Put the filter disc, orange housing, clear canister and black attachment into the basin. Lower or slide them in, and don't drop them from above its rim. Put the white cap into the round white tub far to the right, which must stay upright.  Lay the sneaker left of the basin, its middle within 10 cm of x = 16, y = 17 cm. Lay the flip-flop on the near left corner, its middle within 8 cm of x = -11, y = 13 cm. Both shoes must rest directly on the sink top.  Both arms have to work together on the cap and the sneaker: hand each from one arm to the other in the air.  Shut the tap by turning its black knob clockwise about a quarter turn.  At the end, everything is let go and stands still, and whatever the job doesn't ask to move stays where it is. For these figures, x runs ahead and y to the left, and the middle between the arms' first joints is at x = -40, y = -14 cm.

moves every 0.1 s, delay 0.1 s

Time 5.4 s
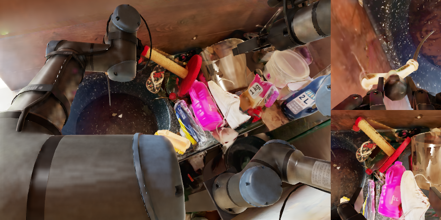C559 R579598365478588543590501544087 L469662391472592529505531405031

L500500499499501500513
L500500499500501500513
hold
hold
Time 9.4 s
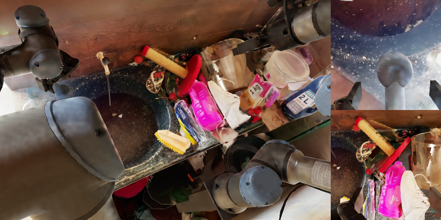C559 R579598365478588543590501544087 L428680367500600500460500408088

hold
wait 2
L500505500
L501510499
L501515499
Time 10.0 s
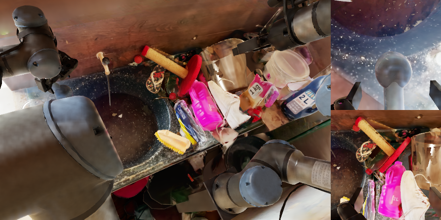C559 R579598365478588543590501544087 L427681367500600500460500408088

L501515498
L501515499
L501515499
L501515500
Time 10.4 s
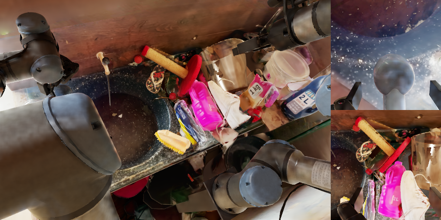C559 R579598365478588543590501544087 L428686367500600500460500408088

L501514500
L501510499
L501509499
L501509499
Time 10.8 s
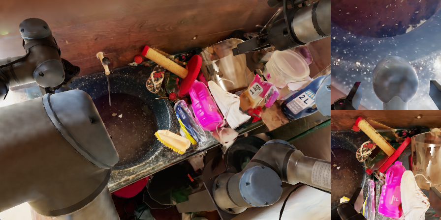C559 R579598365478588543590501544087 L428690367500600500460500408088

L501509500
L501508499
L501507499
L501505499500500500460
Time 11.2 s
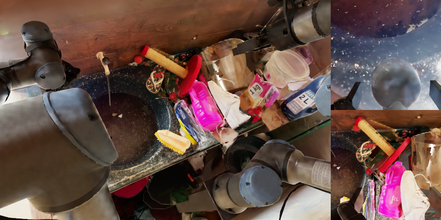C559 R579598365478588543590501544087 L428693367500600500460500408088

L501503500500500500460
L501501500500500500460
L501501499500500500460
L501501499500500500460
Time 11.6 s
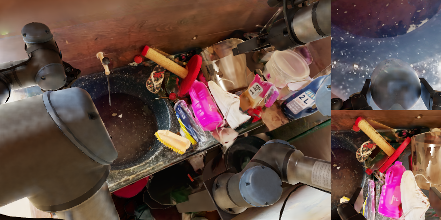C559 R579598365478588543590501544087 L428693367500600500460500408064

L501501499500500500460
L501501499500500500460
hold
hold
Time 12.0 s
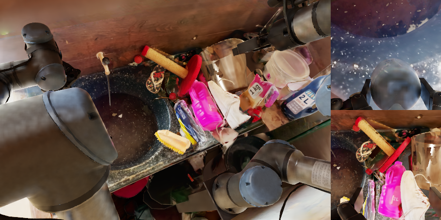C559 R579598365478588543590501544087 L428693367500600500460500408064

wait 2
L502497499
L504494499
L505490499
L505488501
L504487501
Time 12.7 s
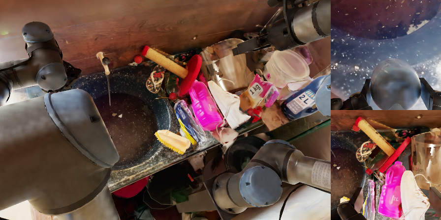C559 R579598365478588543590501544087 L429691367500600500460500408064

L504488501
L503491501
L502495501
L501498501
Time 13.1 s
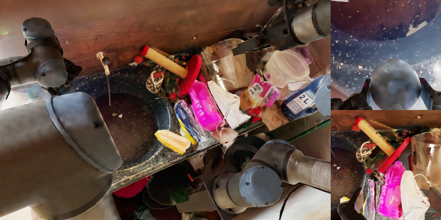C559 R579598365478588543590501544087 L430688367500600500460500408064

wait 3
L504498501
L514497501500498502490
L530494502501494505490
L545492501502491507490
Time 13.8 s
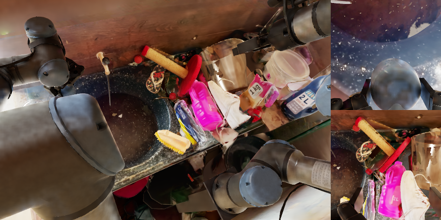C559 R579598365478588543590501544087 L433687367499600500461500408064

L556490499503489508490
L562489497505488508490
L565488495506487509490
L563487493508487508490
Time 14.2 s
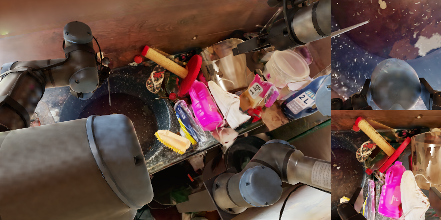C559 R579598365478588543590501544087 L456683367487599505476502403064

L559488490508488507490
L550489489508489505490
L539491491506492504490
L524494494504495503490
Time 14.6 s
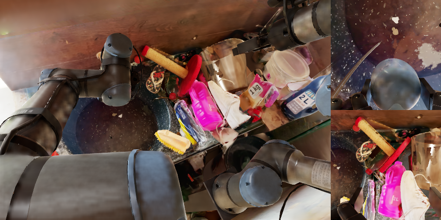C559 R579598365478588543590501544087 L475679364479597512490510401064

L511498497502498501490
L503500498
hold
hold
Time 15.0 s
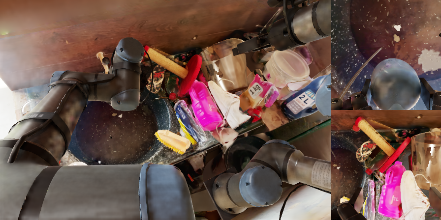C559 R579598365478588543590501544087 L478678363478597513491511401064

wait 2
L498508501
L494527503
L490554504
L485577502
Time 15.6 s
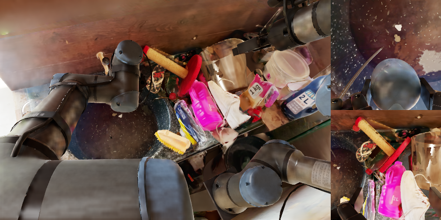C559 R579598365478588543590501544087 L476686364478597513491512401064

L484589497
L483591491
L486584485
L489568484
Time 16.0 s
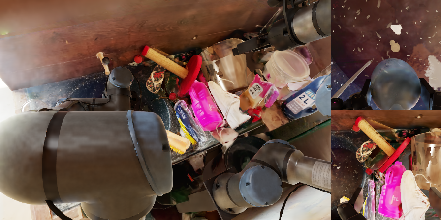C559 R579598365478588543590501544087 L470717362478597513491512401064

L493545487
L497521494
L499506498
hold
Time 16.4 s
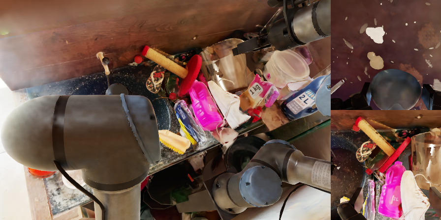C559 R579598365478588543590501544087 L468728359478597513491511401064

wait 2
L500504500
L500506500
L500507500
L500507500
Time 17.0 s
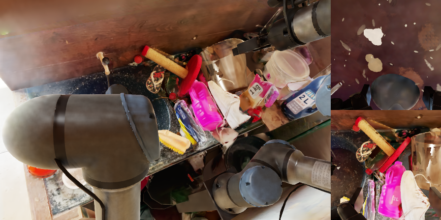C559 R579598365478588543590501544087 L468729359478597513491511401064

L500505500500500500522
L500503500500500500522
L500500501500500500522
L500500501500500500515
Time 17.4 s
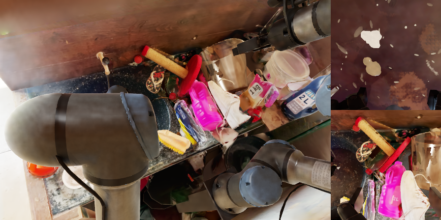C559 R579598365478588543590501544087 L468731358478597513491511401077

hold
hold
hold
hold
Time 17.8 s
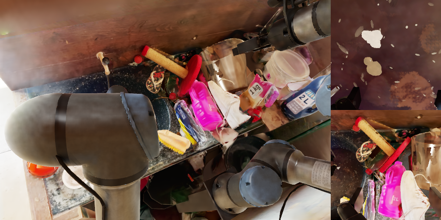C559 R579598365478588543590501544087 L468731359478597513491511401086

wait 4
L501495499
L502489498
L504485498
L504484498
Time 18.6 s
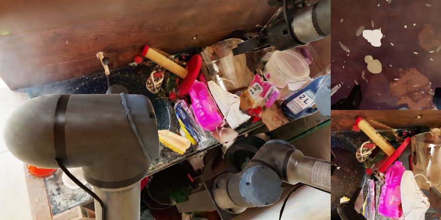C559 R579598365478588543590501544087 L469728358478597513491511401086

L504485498
L503484498
L503485499
L502484499
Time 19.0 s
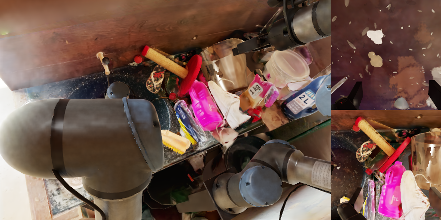C559 R579598365478588543590501544087 L470724358478597513491511401086

L501490499
L501494499
hold
hold
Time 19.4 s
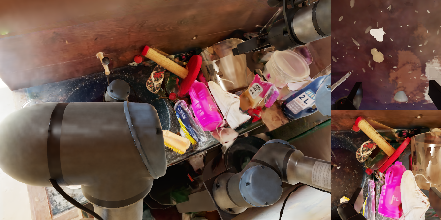C559 R579598365478588543590501544087 L470721358478597513491511401086

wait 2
L501493502
L504477507
L508453514
L512430517
L515415515
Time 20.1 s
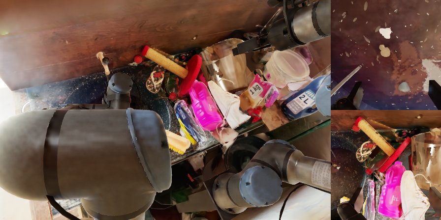C559 R579598365478588543590501544087 L473707361478597512491511401086

L517409509
L517413503
L514427498
L509451496
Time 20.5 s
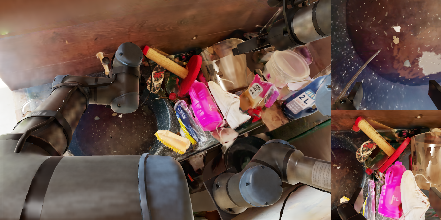C559 R579598365478588543590501544087 L478680363478597512491511401086

L504477498
L501493500
hold
hold
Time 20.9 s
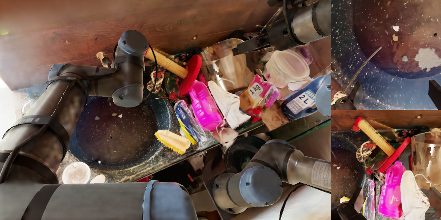C559 R579598365478588543590501544087 L480671362478597513492511401086

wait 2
L498499500500498499500
L492496497501494499500
L483492494501488498500
L473487489502481498500
L465484485502475497500
L459479482503470497500
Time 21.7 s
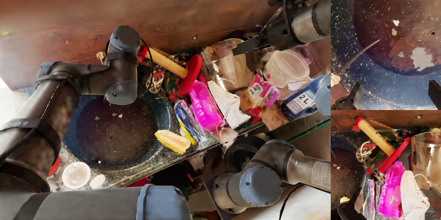C559 R579598365478588543590501544087 L473668360478597510508512401086

L456477477503466497500
L453476473503463497500
L453475470503461497500
L453475467503460497500
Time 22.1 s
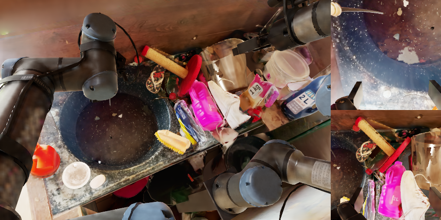C559 R579598365478588543590501544087 L458659351478597505549515414086

L456475465503459498500
L458475463503459499500
L462477463503461499500
L466478463503463499500
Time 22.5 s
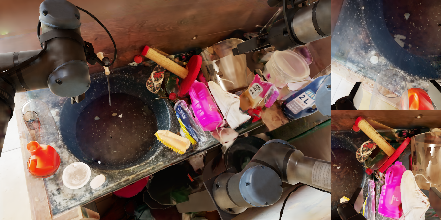C559 R579598365478588543590501544087 L440649337480598497588516455086

L471481466503467499500
L477484469502471500500
L482488475501476500500
L487491480501482500500
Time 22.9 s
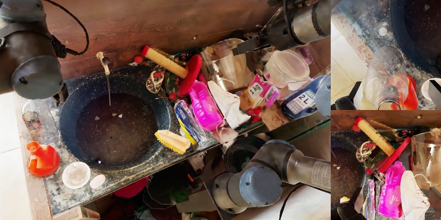C559 R579598365478588543590501544087 L432643326482598493598517491086

L491494488501489500500
L496497495501495500500
hold
hold
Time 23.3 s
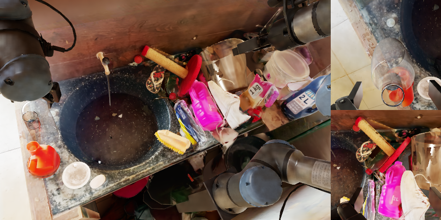C559 R579598365478588543590501544087 L430641323483598492599517501086

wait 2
L499505498
L497510498
L497514497500501499500
L497514498
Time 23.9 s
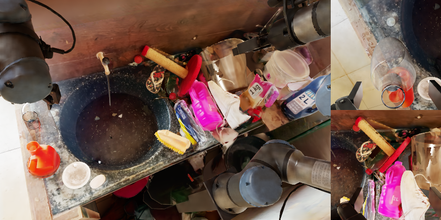C559 R579598365478588543590501544087 L429644323483598492599517501086

L497514498
L497514499
L497514499
L498514499
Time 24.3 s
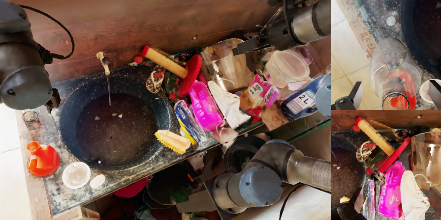C559 R579598365478588543590501544087 L428649322484598492599516500086

L499510499
L499509499
L499508499
L499508500
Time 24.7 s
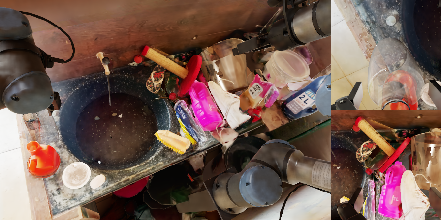C559 R579598365478588543590501544087 L427652322484598492599516500086

L499507500
L499507500
L499505499501500500460
L500503500501500500460
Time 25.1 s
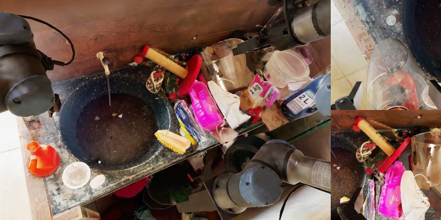C559 R579598365478588543590501544087 L427654322484598492599516500085

L500500500500500500460
L500500500500500500460
L500500500500500500460
L500500500500500500460
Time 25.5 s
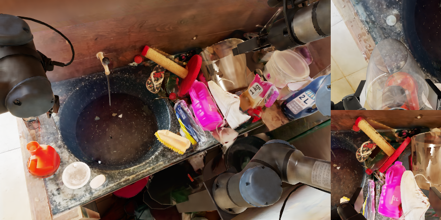C559 R579598365478588543590501544087 L427654322484598493599516500076

hold
hold
hold
hold
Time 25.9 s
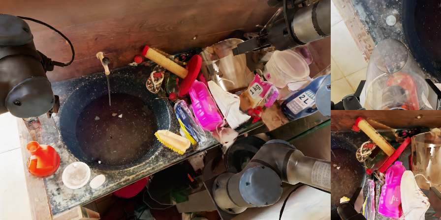C559 R579598365478588543590501544087 L427654321484598492599516500076

L500496500
L500492500
L500488500
L500487500
L500488500
L500488500
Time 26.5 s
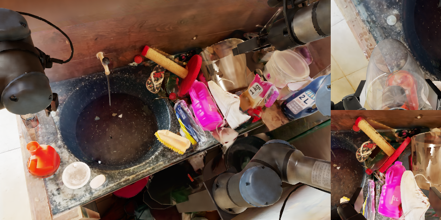C559 R579598365478588543590501544087 L427651321484598492599516500076

L500492500
L500495500
hold
hold
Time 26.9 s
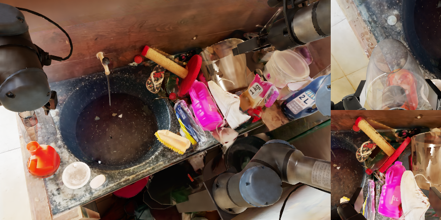C559 R579598365478588543590501544087 L427648321484598492599516500076

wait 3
L511502511502503499490
L541506539506510496490
L584510571511521493490
L624513588513529489490
L590510558509520492490
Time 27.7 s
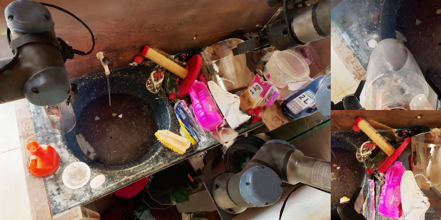C559 R579598365478588543590501544087 L451651342491599506598510481076

L597509548508520491490
L595508537508519492490
L603508536508521492490
L550505515503509496490
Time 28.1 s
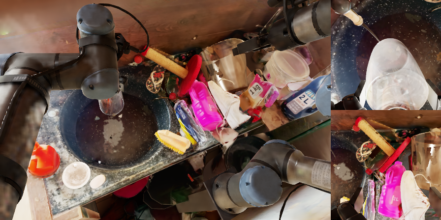C559 R579598365478588543590501544087 L487654357505598517591503458076

L513502504
hold
hold
hold
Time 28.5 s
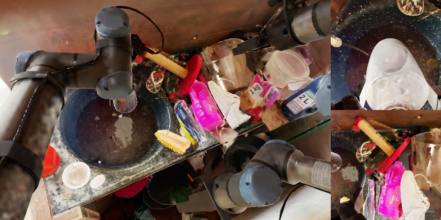C559 R579598365478588543590501544087 L490654358506598517590502456076

L500513502
L500541505
L499575505
L500596501
L501592495
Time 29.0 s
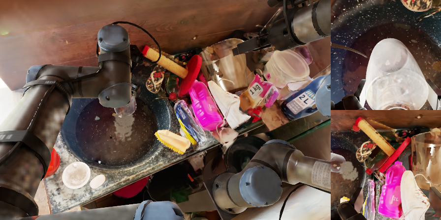C559 R579598365478588543590501544087 L490671360506598517590502456076

L501566493
L501531495
L500508498
hold
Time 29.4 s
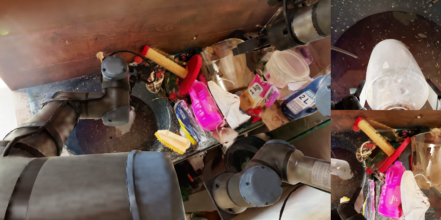C559 R579598365478588543590501544087 L490692358506598517590502456076

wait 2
L500503500
L500505500
L500507500
L500508500
L500505500500500500514
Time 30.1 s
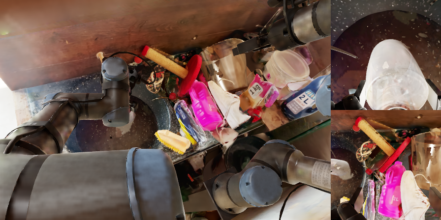C559 R579598365478588543590501544087 L490693358506598517590502456076

L500503500500500500512
L500500500500500500512
L500500500500500500508
hold
